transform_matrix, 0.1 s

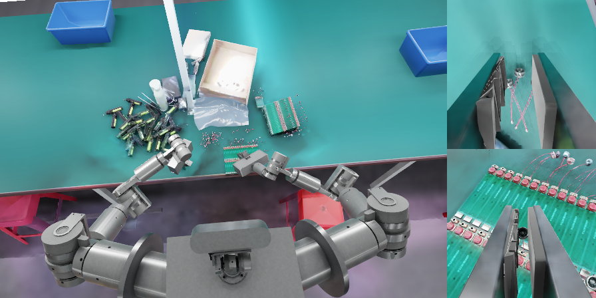R 529 -99 66, 69 36 -63, 45 -89 -3, 6. L 507 206 24, 0 -1 -100, -86 50 0, 15. Camera -105 10 1381, 46 -2 -89, -8 -100 -2
right matrix: 0.576 0.446 0.685 0.529 0.265 -0.895 0.359 -0.099 0.773 -0.025 -0.633 0.066; gripper: 0.006
left matrix: -0.504 -0.863 -0.003 0.507 -0.863 0.505 -0.005 0.206 0.006 0.000 -1.000 0.024; gripper: 0.015

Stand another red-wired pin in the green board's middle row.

right matrix: 0.575 0.448 0.685 0.528 0.266 -0.894 0.361 -0.099 0.774 -0.026 -0.633 0.064; gripper: 0.004
left matrix: -0.507 -0.862 -0.004 0.507 -0.862 0.507 -0.005 0.206 0.006 0.001 -1.000 0.022; gripper: 0.014
